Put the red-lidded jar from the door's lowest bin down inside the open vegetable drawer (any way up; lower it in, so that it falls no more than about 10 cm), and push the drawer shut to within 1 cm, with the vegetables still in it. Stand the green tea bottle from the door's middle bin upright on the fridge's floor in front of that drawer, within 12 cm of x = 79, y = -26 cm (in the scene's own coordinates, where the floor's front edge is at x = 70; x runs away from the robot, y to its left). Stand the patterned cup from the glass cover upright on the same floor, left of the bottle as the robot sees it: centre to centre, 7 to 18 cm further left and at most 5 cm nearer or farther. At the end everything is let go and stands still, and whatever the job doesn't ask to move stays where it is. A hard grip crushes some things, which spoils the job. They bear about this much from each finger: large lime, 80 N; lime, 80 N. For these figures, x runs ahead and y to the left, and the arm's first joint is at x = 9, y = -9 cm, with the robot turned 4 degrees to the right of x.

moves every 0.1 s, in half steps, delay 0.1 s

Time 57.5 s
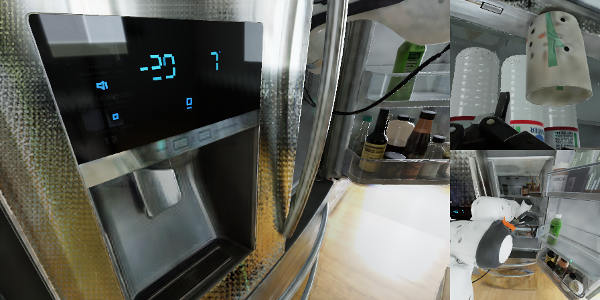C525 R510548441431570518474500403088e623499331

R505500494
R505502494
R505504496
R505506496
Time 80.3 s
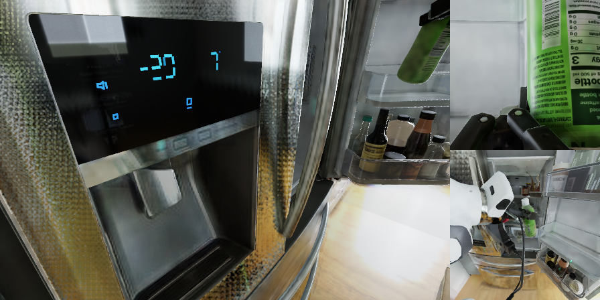C525 R613495392482534592402500481059e636526228

R431548505480470490490
R432548509480470490490
R428550517483470491490
R425554524484470492490
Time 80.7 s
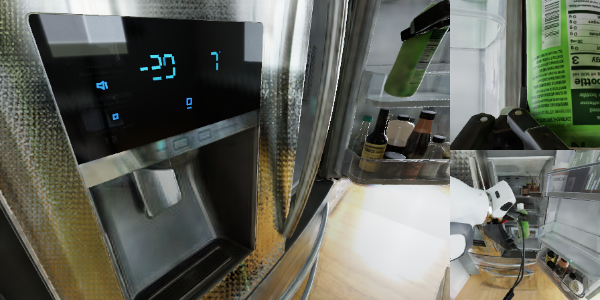C525 R603502391471544585405501467059e643522230

R422558530484470492490
R441544525488476494490
R442542532489478496490
R442542539492478496490
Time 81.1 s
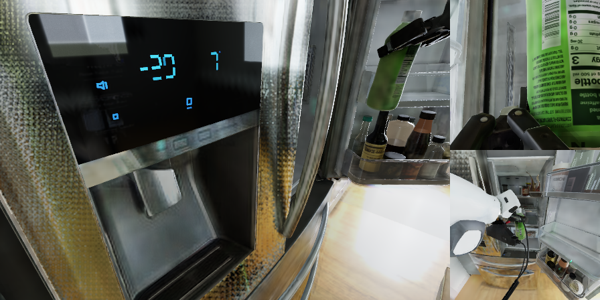C525 R594510393463551578410501457059e649515235

R434550545493476498490
R446538541496480498490
R444542548499482498490
R443542554499482498490
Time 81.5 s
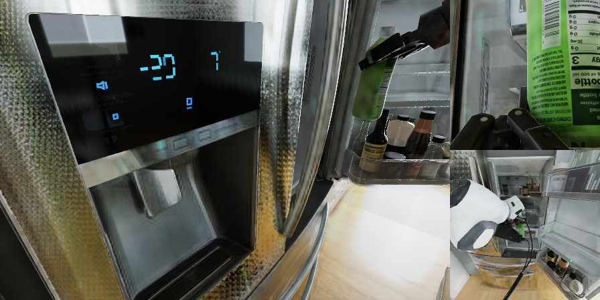C525 R586517397456555571415500448059e652507244

R438548560500480497490
R450538550502484499490
R449540554502484499490
R447544559503484500490
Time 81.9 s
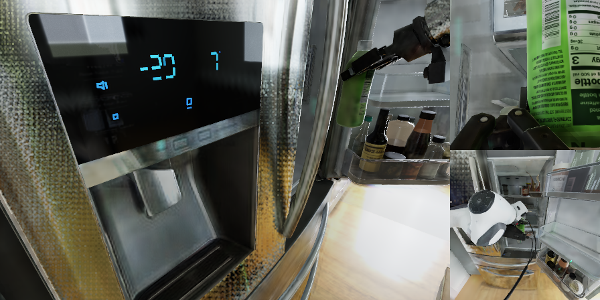C525 R579524404451557566419500441059e654499254

R440548563503484500490
R452540552503486500490
R449542554502486499490
R445544557503486498490
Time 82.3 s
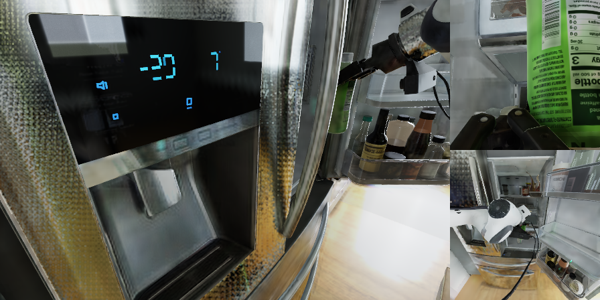C525 R572531411447558562424499435059e655493267

R439548562504484499490
R450538550504488499490
R449542554504488499490
R447544556504486499490
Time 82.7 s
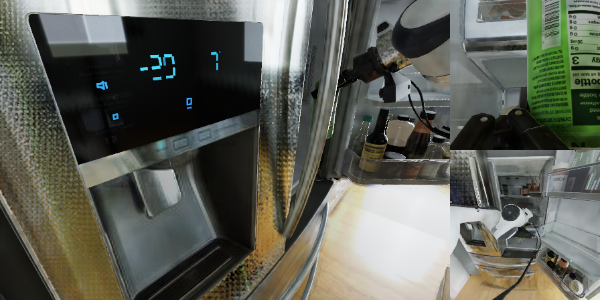C525 R566538418443559558428498431059e654489280

R441548561504484499490
R452538549504488499490
R450544553505490496490
R449548554506490498490
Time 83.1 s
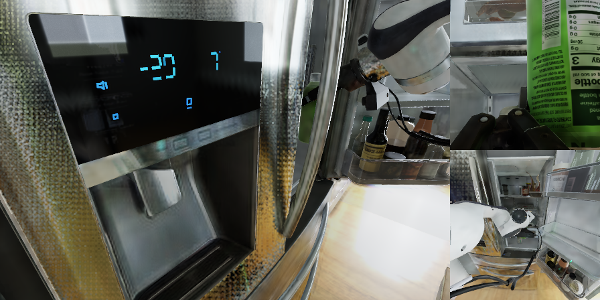C525 R560545425439559553433498426059e651487292

R444554558506488498490
R454544548506492498490
R456550551505494496490
R454554552505494496490
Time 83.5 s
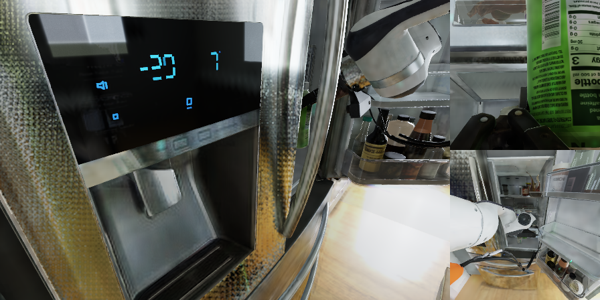C525 R554552432437559550437498423059e645487302

R451562555506494498490
R460550543504494499490
R461558545
R462562546
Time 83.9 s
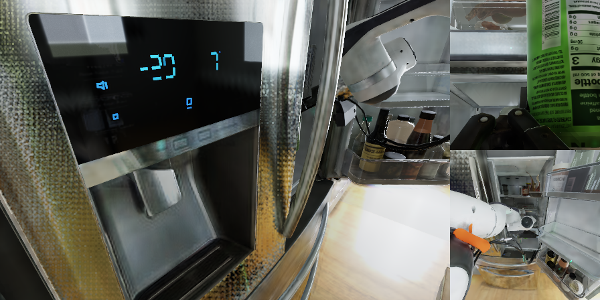C525 R550559438436558550438498422059e638489310

R460568550
R468556540
R469562541
R467568543
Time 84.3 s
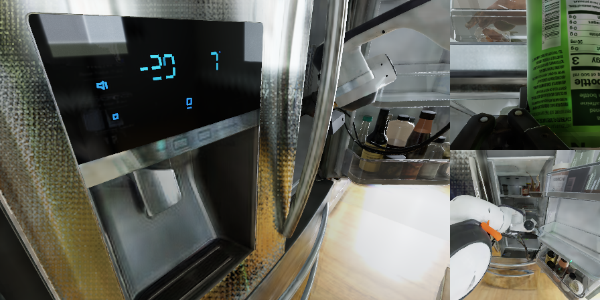C525 R546568444435558549438498421059e630491317

R468576547504500499490
R475560537
R482566529
R489566521
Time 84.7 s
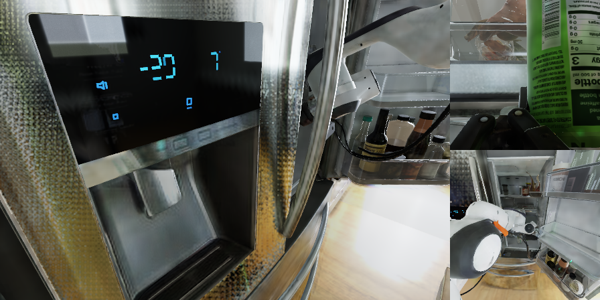C525 R542577450435558550438499421059e624495324

R494564515
R496558511
R498550507
R498542501
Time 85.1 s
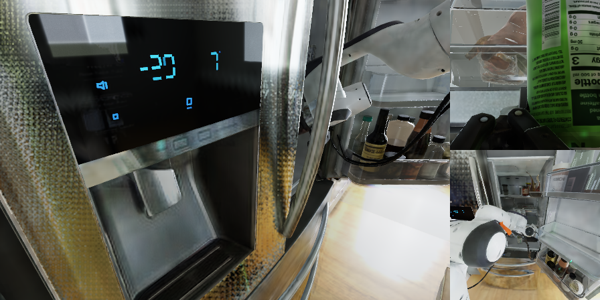C525 R540587453436557551438499422059e619499329

R499536498
R502532496
R501526494
R502526493
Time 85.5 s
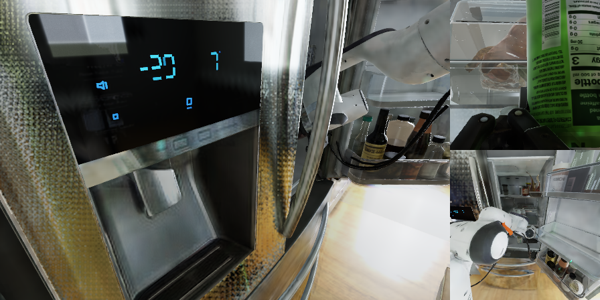C525 R540590453436557551438500422059e618500331

R502526493
R502528493
R504524495
R504520495
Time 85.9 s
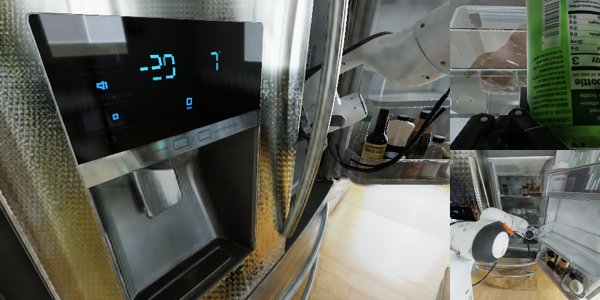C525 R540593453435557551438500422059e617501331

R504514495
R504512492
R504510492
R504510492
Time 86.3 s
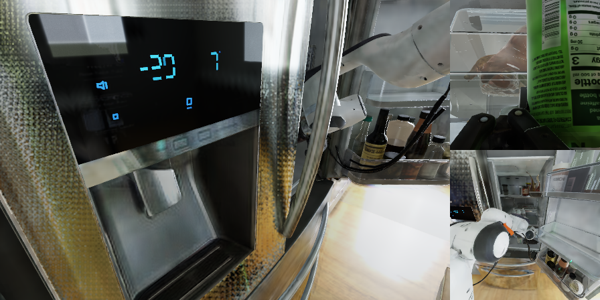C525 R540594454435557551438500421059e617501332

R504510492
R504508492
R503508490
R503508490
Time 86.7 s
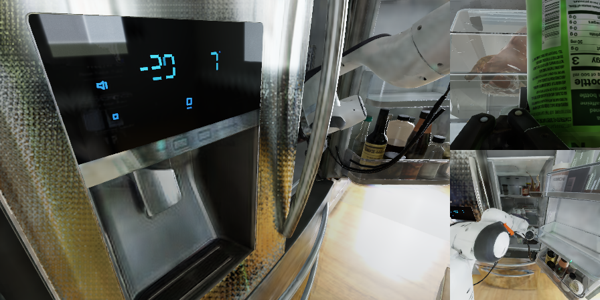C525 R540594454435557551438500421059e617502332

R503508490
R503508490
R503508490
R503508490
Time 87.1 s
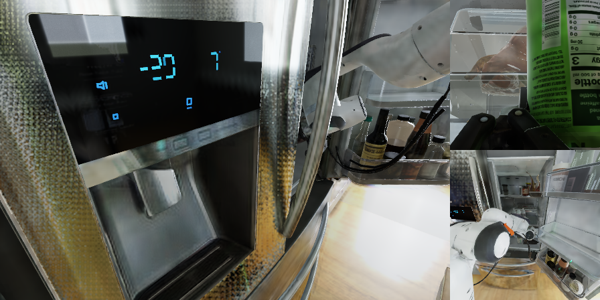C525 R540594454435557551438500421059e617501332

R504508492
R504508492
R504508492
R504508492
R502508493
R504508495
R502508496
R500508497
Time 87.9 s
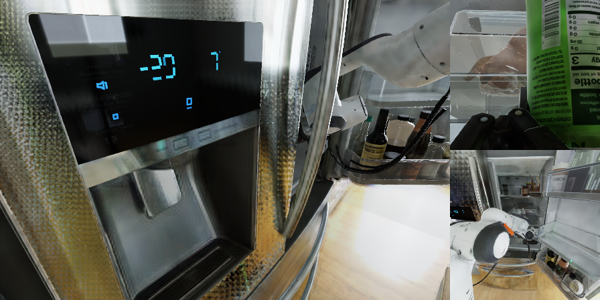C525 R540594453435557551438500421059e617501332

R500508497
R502508499
R502506499499500498529
R502506499499500498529
R517490487499500498529
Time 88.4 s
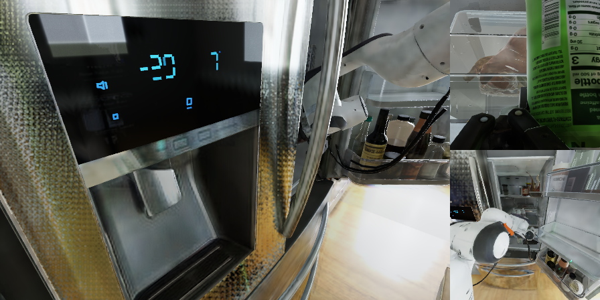C525 R540595452435557550438500421066e618501331

R531466479500500500522
R544426466501500502513
R556394455502500503505
R555364440
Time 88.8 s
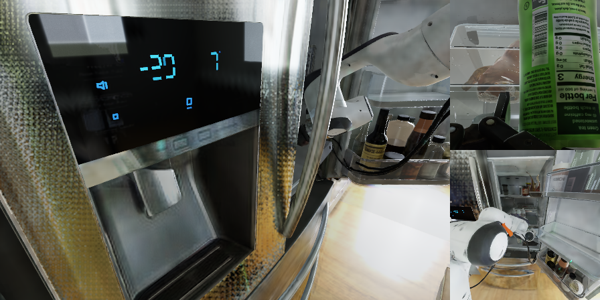C525 R543594448436559549439500421088e621498328

R553350427
R537382444
R524422462
R512460483
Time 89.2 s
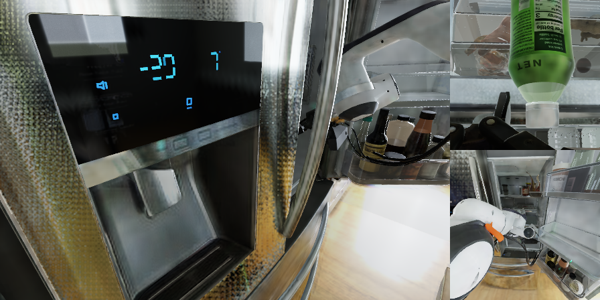C525 R550575439434557549440500420088e631491317

R507484500
R502490509
R498486514
R497484515
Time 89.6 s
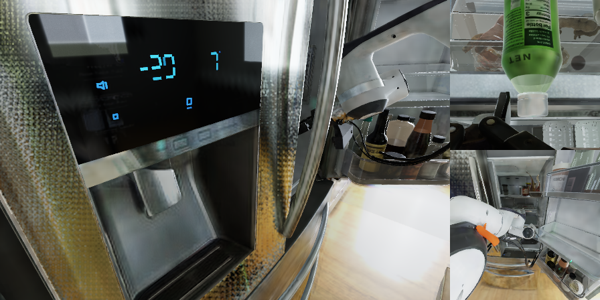C525 R551575437435558549440499420088e634490314

R495484514
R497486512
R499490511
R499496508
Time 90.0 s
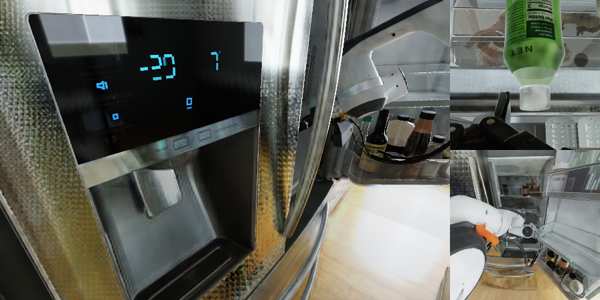C525 R551573438435557550439499421088e634490314

R499502506
R500504503
R498506501
R498506501
R498506501
R498504501
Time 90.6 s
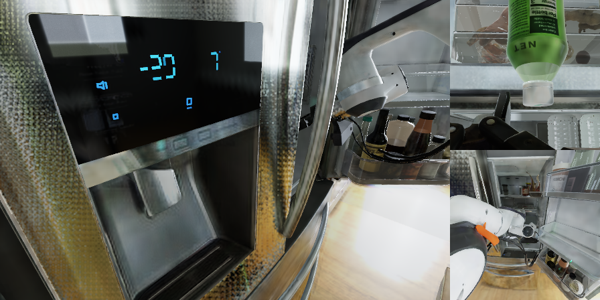C525 R551573438435557550439499421088e634490314

hold
hold
hold
hold
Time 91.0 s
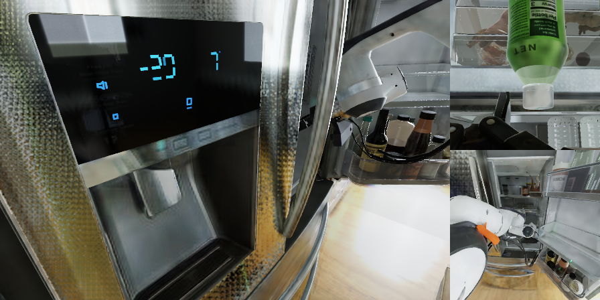C525 R551574439435557550439499421088e634490314

hold
hold
hold
hold
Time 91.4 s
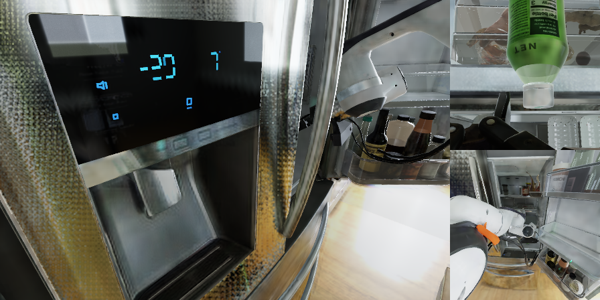C525 R551573439435557550439500421088e634490314

hold
hold
hold
hold
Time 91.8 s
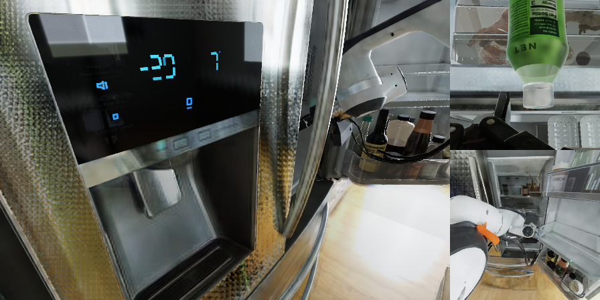C525 R551573439435557550439500421088e634490314

hold
hold
hold
hold
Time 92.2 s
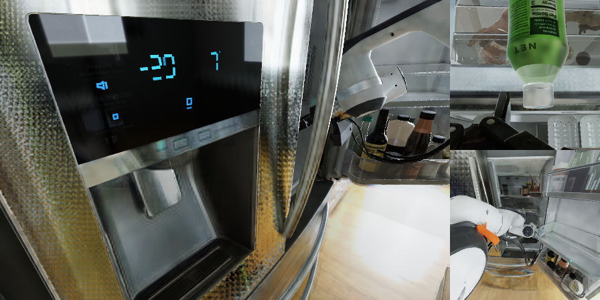C525 R551573439435557550439500421088e634490314

done
